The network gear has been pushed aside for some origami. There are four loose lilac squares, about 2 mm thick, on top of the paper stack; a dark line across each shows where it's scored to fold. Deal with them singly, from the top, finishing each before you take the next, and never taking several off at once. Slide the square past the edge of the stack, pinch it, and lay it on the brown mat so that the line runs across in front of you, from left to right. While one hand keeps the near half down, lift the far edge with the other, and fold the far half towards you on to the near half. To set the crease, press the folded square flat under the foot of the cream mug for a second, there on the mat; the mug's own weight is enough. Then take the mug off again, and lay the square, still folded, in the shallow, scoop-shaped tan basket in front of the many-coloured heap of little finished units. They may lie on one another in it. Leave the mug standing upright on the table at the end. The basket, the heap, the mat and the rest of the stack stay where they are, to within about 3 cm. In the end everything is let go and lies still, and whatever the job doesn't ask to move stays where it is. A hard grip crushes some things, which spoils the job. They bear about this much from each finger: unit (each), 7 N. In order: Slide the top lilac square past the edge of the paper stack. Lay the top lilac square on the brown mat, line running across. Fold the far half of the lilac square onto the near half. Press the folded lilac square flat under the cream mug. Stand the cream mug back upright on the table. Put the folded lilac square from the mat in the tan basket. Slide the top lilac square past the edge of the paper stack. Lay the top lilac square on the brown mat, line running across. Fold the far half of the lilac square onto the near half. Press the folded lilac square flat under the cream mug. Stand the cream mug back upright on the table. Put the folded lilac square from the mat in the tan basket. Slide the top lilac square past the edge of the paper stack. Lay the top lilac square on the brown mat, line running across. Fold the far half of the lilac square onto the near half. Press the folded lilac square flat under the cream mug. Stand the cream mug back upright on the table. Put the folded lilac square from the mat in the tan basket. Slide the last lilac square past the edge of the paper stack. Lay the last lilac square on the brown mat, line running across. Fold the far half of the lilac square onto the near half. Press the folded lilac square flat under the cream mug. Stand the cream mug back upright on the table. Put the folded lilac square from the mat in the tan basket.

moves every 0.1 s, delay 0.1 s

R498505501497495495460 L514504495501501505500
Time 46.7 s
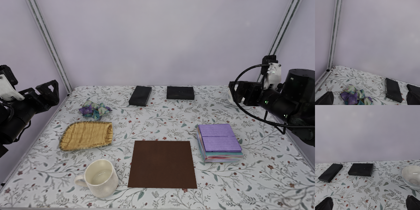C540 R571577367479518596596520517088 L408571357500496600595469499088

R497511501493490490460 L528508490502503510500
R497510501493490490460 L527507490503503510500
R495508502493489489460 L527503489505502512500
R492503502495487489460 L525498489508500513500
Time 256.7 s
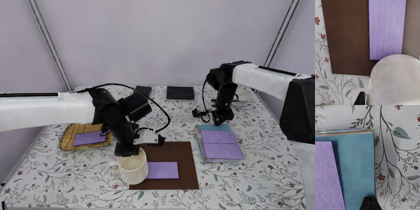C540 R562629368500600499506501600000 L482623331520597514499514401010

L539488509502499496490
L538487509501499496490
L538486510502499496490
L539486509502499495490
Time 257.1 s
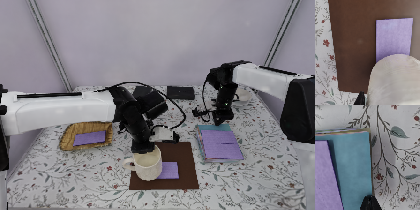C540 R562629368499600500507500600000 L494624334522596515499516401010

L534487507501499497490
L525486505501499497490
L516491504500499498490
L504496500499499500490
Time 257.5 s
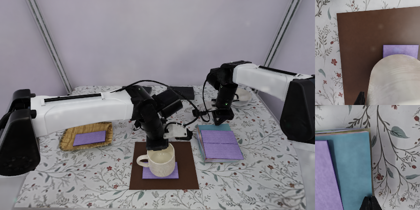C540 R562629368499600500507500600000 L504624336523596516500517401010

L502500500499499501490
L502502501499499501490
L504499501
L503498500
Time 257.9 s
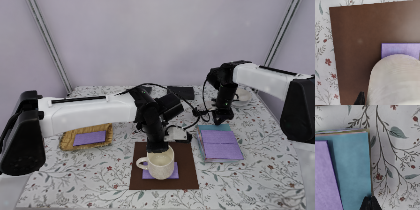C540 R562629369499600500507500600000 L503628336520597514500515401010

L502496500500500499490
L501498499
L500499499
L500502499499500500490
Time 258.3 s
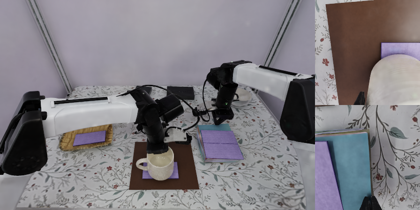C540 R562629369499600500507500600000 L502629336519597514500514401010

L502500500
L504497501
L504497501
L504497501
L504497501
L504497501
L504497501
L504497501
L504497501
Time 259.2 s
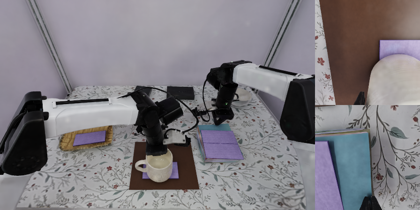C540 R562629368499600500507500600000 L502631335518598513500513401010

L503497500
L502498500
L502498500
L502498500
L502498500
L502498500
L502497500
L502497500
L502498500
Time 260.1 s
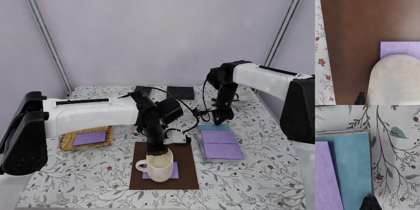C540 R562629368499600500507500600000 L502631335518597513500513401010

L501498500
hold
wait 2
L499500500500500501514
L499500500500500501511
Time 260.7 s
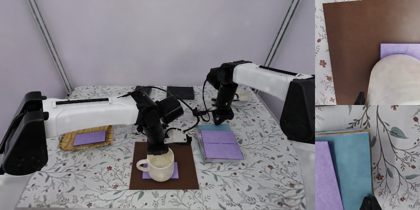C540 R562629368499600500507500600000 L503630335519597513500513401011

L499500500500500501510
L495505498
L493508498499500504500
L493507498499500504500
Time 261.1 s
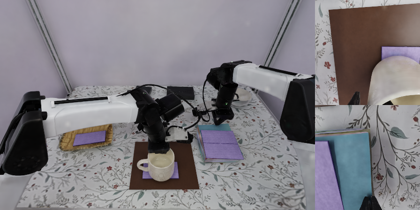C540 R562629368499600500507500600000 L504628336521597514500514401021

L493507498499500503500
L494507498499500503500
L496506499
L496505499
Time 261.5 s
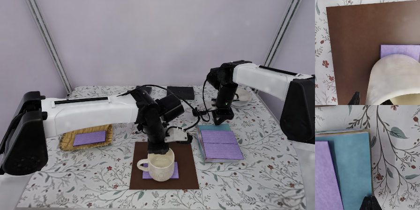C540 R562629368499600500507500600000 L503629336520597513500514401021

L497505500
L498504500
L499503500
hold
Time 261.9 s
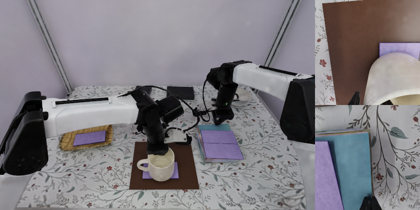C540 R562629368499600500507500600000 L503630335519597513500513401021

hold
hold
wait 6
L500500500500500500478
L500500500500500500478
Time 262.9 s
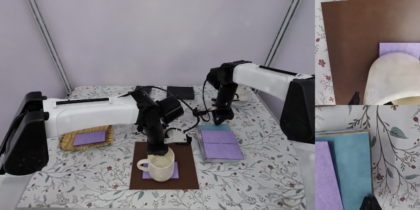C540 R562629368499600500507500600000 L503630335519597513500513401016

L500500500500500500490
L500500499500500500490
L500500499500500500490
R500501500 L499493502501501498490
L497486504502501497490
L498477504503501495490
L499467504504501493490
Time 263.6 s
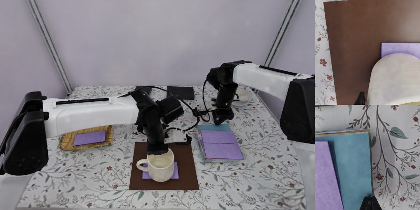C540 R562629368499600500507500600000 L502630336519597513501514401010

L501461502504501492490
L502454503505501490490
L491455501505500491490
L480457499504500491490
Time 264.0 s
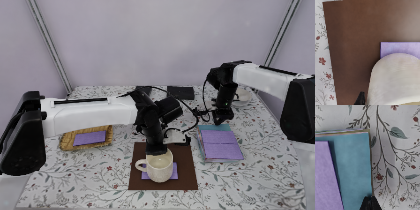C540 R562629368499600500507500600000 L501630335518597513500513401010

L469460497504500492490
L466462500504500491490
L471464503505500490490
L473467502505500490490
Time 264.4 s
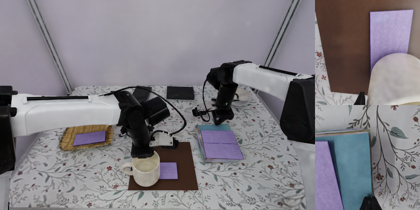C540 R562629368499600500507500600000 L488628330514598512500512401010

L473469501505501490490
L470472499504501490491
L479472502504501490491
L479473502504501490491
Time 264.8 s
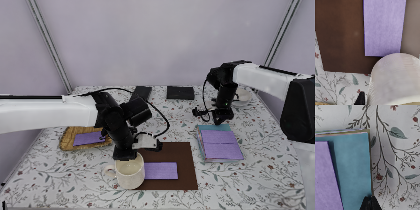C540 R562629369499600500507500600000 L475627328513598511500512401010

L478475501503501491490
L469478496502501492491
L476477498502501492490
L476482498503502492491
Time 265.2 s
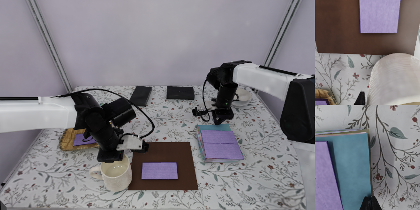C540 R562629369499600500507500600000 L465626326513599511501511401010

L475488497502502493490
L471494495501502494491
L481503498502501494490
L496511503503502492491
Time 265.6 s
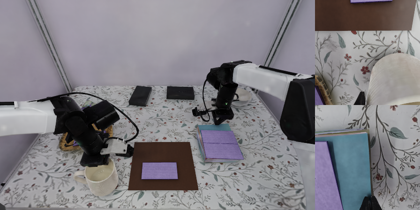C540 R562629369499600500507500600000 L453627323511599510501510400010

L508512505504502491490
L513509508504502490491
L515502510504501491490
L512501509503501492491
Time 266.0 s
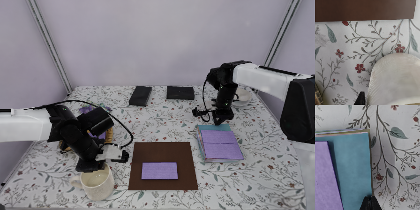C540 R562629368499600500507500600000 L451632321513599510499510401010

L509501507502500494519
L508501506502500495519
L508501506502500495517
L508498506502500495500
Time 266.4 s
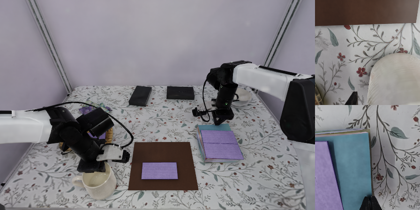C540 R562629368499600500507500600000 L452633322515598512499512401027

L506497505501500496500
L503498502
L498484499
L494469497
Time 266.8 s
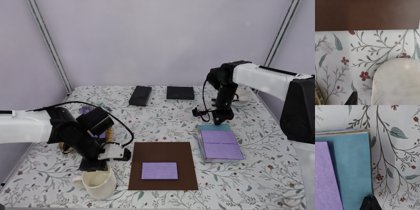C540 R562629368499600500507500600000 L454633323519597512500513401027

L494470497
L507461498500500500540
L518460496499500502540
L517468495498500503540
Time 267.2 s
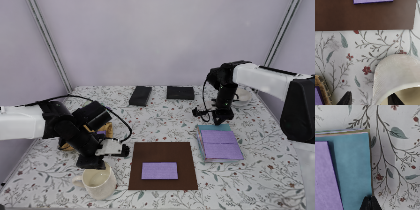C540 R562629368499600500507500600000 L454626324520597513500514401054

L524483494496499505519
L525497492494497508512
L533501495494497509500
L540501496495497508500
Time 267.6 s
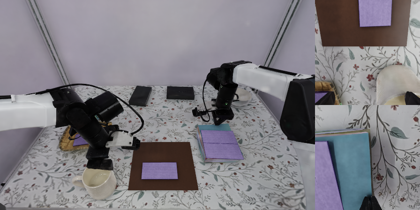C540 R562629368499600500507500600000 L464621325519598510498511401084

L539501497496496508500
L537502497497495508500
L536506496497495508500
L534508495497496509500
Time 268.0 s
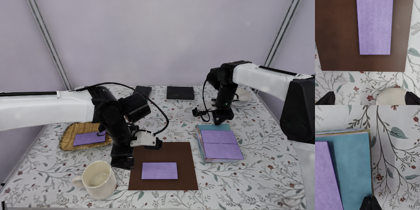C540 R562629368499600500507500600000 L479623326515599506499506400084

L531508495497496509500
L520505495498496508500
L514503494499496507500
L509501494499497507500
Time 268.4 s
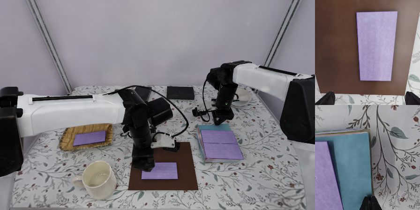C540 R562629368499600500507500600000 L491628326511599503500503400084

L512500495499498506500
L511501495499498506500
L507501494499498506500
L504499493499498506500
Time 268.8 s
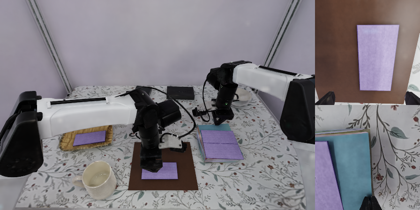C540 R562629368499600500507500600000 L496630327509600501501501400084

L503498493500499505500
L503498493500499505500
L503499493500499505500
L504498494500499505500
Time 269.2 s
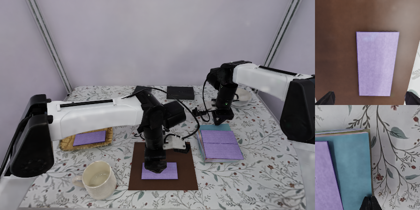C540 R562629368499600500507500600000 L499631327508600500502500400084

L501497494500499505500
L498496494500499505500
L495495493500499505500
L495495494500499504500
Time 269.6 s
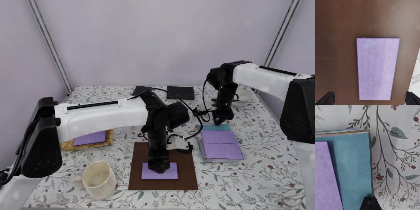C540 R562629368499600500507500600000 L501632327507600500502500400084

L496495494501499504500
L496495494501499503500
L496496495501499503500
L497498497
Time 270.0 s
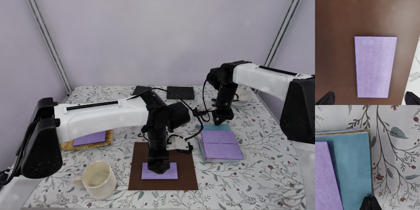C540 R562629368499600500507500600000 L501631326506600499503499400084

L497498500
L499498502
L500499502
hold
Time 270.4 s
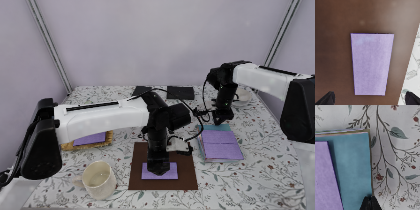C540 R562629368499600500507500600000 L500631325504600499503499400084

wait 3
L500511499500501501500
L500520498500501503500
L500524498500501504500
L498530497499502505500
L498529496499502504500
L499526497
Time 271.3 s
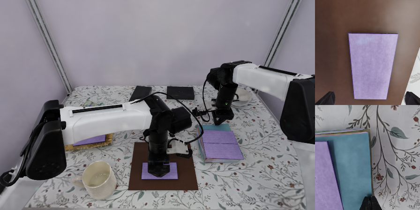C540 R562629368499600500507500600000 L499635325500600499503499400084

L500522497
L501520497
L500517497
L500518497
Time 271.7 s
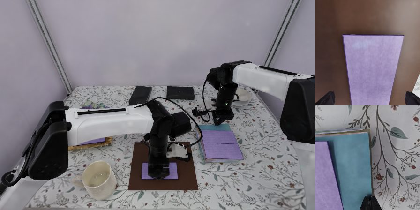C540 R562629368499600500507500600000 L499639324499600499503499400084

L500518497
L499519497
L499518497
L499515497500501502495
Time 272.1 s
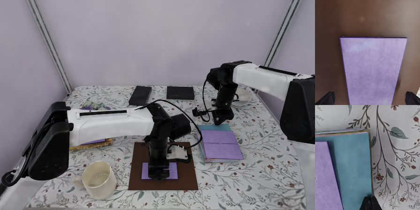C540 R562629368499600500507500600000 L499641324500600499503499400084

L500512497500501502495
L499511497500501502495
L499509497500501501495
L500507498500501500495
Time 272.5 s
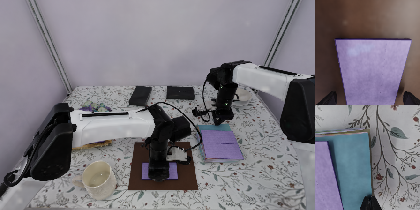C540 R562629368499600500507500600000 L499642324498600499502499400078

L500506498500501500495
L499505498500501501495
L499503499500501501495
L499502499500500500495
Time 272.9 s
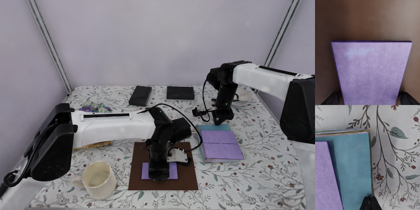C540 R562629368499600500507500600000 L499644324498600499502500400071

L499502500500500500495
L499502499499500500495
L498502500499500501495
L498502500499500501495
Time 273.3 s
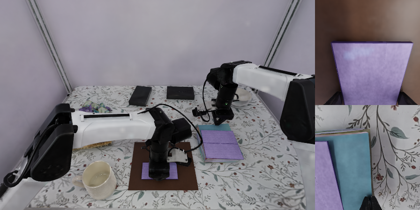C540 R562629368499600500507500600000 L499644324498600500502500400065

L498502500499500501495
L498502500499500501495
L498502500499500501495
L498502500500500501509
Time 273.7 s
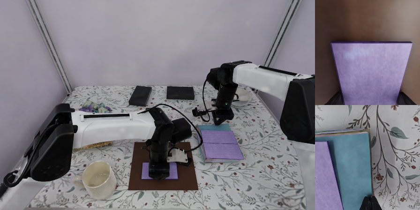C540 R562629368499600500507500600000 L499644324498600500502500400064

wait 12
L501493500500500498500
L503484501501500496500
L505472501502500493500
L507459502504500491500
L493446508505499491500
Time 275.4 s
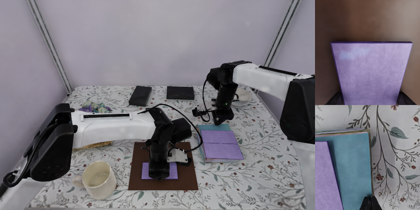C540 R562629368499600500507500600000 L499644324499600500502500400064

L481433515505498491500
L465422523506497491500
L473430523505497491500
L464434525505497493500
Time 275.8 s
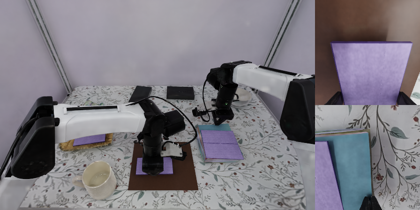C540 R562629368499600500507500600000 L493634326501600502504502400064

L464450521504499495500
L457459520504499497500
L456460523504499497500
L469461519505499495500
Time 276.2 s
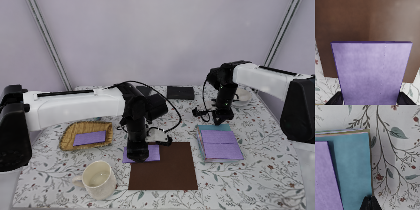C540 R562629368499600500507500600000 L481627332501600502508502400064

L471465519505500495500
L469470518505500495500
L463472521506500495500
L471471521506499494500
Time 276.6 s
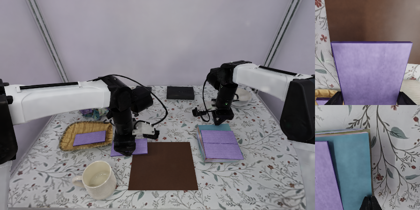C540 R562629368499600500507500600000 L470625337499600502510502400064

L473470523508500493500
L474471525508500493500
L467473526508500494500
L473472524508500494500
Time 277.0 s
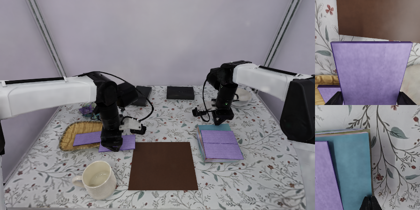C540 R562629368499600500507500600000 L459624342498600501512501401064

L473472525509500493500
L473473524509501494500
L467474527509500494500
L474474524509500494500
